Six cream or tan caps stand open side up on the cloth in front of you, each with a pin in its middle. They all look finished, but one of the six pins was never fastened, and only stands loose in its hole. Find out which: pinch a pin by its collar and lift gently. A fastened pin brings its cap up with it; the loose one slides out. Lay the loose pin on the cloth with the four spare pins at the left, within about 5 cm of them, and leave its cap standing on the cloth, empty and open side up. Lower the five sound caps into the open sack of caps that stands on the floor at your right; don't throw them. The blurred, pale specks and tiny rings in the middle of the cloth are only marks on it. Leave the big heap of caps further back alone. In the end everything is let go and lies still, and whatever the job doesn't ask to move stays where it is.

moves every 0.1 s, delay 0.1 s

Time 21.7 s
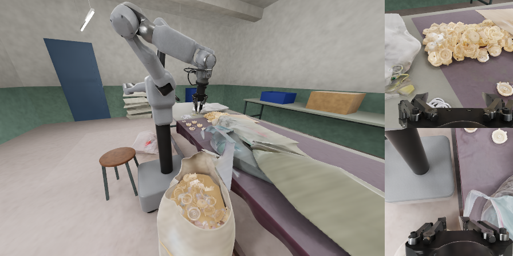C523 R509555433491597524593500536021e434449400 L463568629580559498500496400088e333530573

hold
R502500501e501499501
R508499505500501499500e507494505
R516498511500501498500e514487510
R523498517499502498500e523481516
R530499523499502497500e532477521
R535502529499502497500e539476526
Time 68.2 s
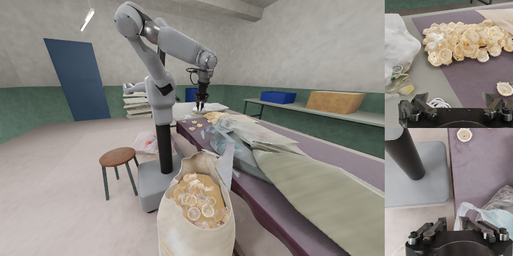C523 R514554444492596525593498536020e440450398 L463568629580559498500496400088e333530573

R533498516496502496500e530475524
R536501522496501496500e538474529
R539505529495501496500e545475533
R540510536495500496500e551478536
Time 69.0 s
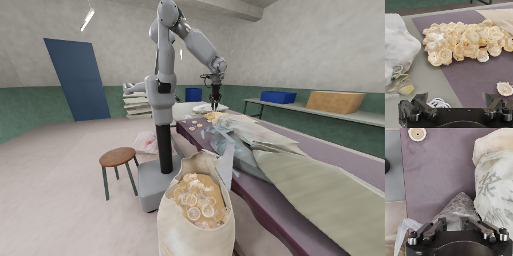C523 R542559470504598518593490535020e473434422 L463568629580559498500496400088e333530573

R512545571501495501500e565512546
R502550574502496502500e563520545
R490553575504496504500e560527543
R480554573505497505500e556533541
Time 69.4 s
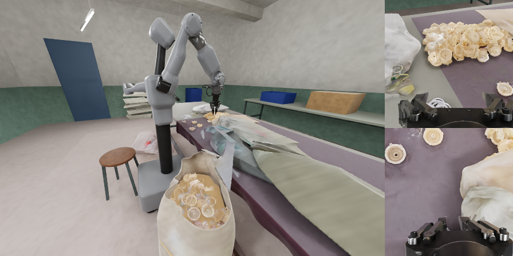C523 R548577499503598520591489540020e499438441 L463568629580559498500496400088e333530573

R472552569505498506500e550538537
R466548564505499507500e544540534
R463542558505500507500e537541530
R462536550505500507500e531539525
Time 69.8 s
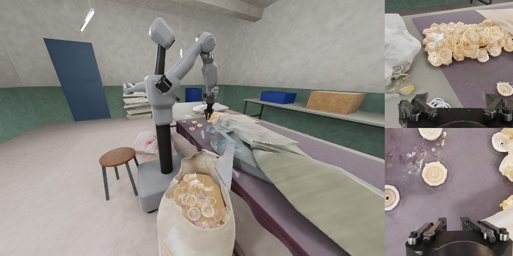C523 R538598529495596527591493541020e520453457 L463568629580559498500496400088e333530573

R464529542504501506500e524535520
R470523532503501505500e518530516
R477516523503501504500e512522511
R487509513e507513506
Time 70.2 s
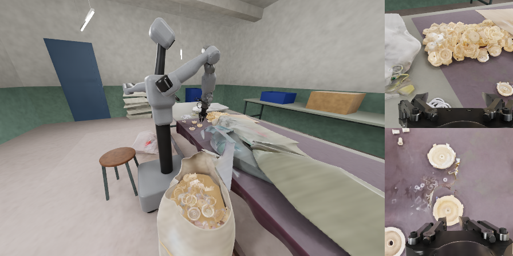C523 R523610546487593534592498540020e530468466 L463568629580559498500496400088e333530573

R495503505e503505503
hold
hold
hold
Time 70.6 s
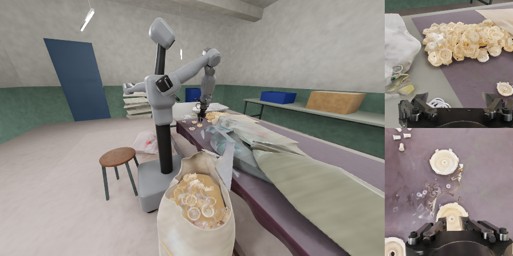C523 R520612550486593535592499539020e532471468 L463568629580559498500496400088e333530573

hold
R500506500
R500511499
R500514499e511518494
R501513499e512521491
R500510501
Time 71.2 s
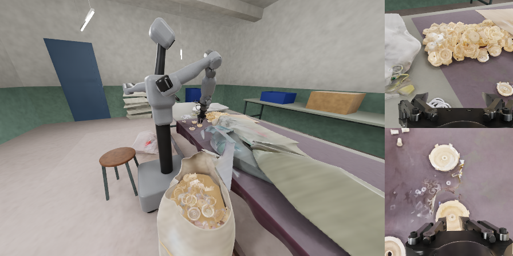C523 R520617549486593534592499539020e534475467 L463568629580559498500496400088e333530573

R500507501
R500504501
R500503500e506511491
R500502500500499500487e505510490
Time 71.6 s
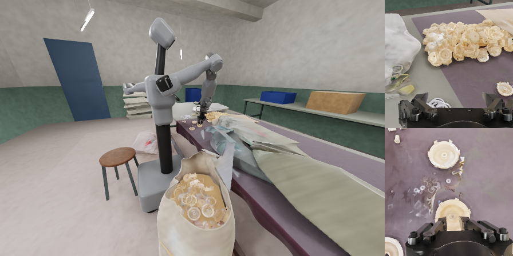C523 R520619549486593534592499539020e536479466 L463568629580559498500496400088e333530573

R500500501500500501487
R500499501500500500492
hold
hold
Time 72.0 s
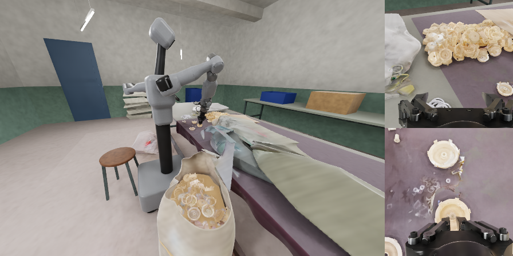C523 R521620549486593534592500539010e537481464 L463568629580559498500496400088e333530573

hold
R500497500
R500494500
R500488501
R500485500e499495488
R499479490e497489479
